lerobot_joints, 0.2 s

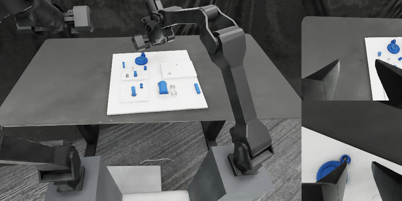R joints 23 134 111 -28 0 0, 557 -17 80, 58 24 -78, 39 -92 0, 33. L joints -1 71 73 -43 0 0, 357 245 276, 75 -1 -66, -1 -100 1, 49. Camera -171 32 533, 65 -4 -76, -8 -100 -1
{"right_j1.pos": 22.6, "right_j2.pos": 134.0, "right_j3.pos": 111.3, "right_j4.pos": -28.3, "right_j5.pos": -0.1, "right_j6.pos": -0.1, "right_grip.pos": 38, "left_j1.pos": -0.5, "left_j2.pos": 71.2, "left_j3.pos": 72.9, "left_j4.pos": -43.1, "left_j5.pos": 0.4, "left_j6.pos": -0.1, "left_grip.pos": 57}

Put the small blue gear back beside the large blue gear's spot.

{"right_j1.pos": 24.5, "right_j2.pos": 140.6, "right_j3.pos": 118.0, "right_j4.pos": -29.4, "right_j5.pos": 0.1, "right_j6.pos": -0.1, "right_grip.pos": 38, "left_j1.pos": -0.5, "left_j2.pos": 71.2, "left_j3.pos": 72.9, "left_j4.pos": -43.1, "left_j5.pos": 0.4, "left_j6.pos": -0.1, "left_grip.pos": 58}
